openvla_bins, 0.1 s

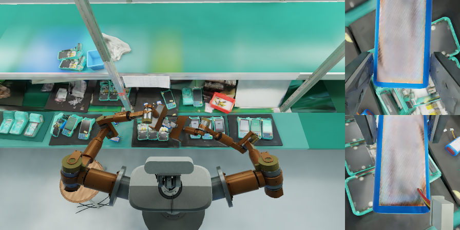R -17 73 1283, -62 -10 78, 42 -88 22, 84. L -59 54 1280, 24 34 91, -39 89 -23, 36. Camera 1327, -1 -46 -89

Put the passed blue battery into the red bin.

128 128 128 128 128 128 255 128 128 128 128 128 129 74
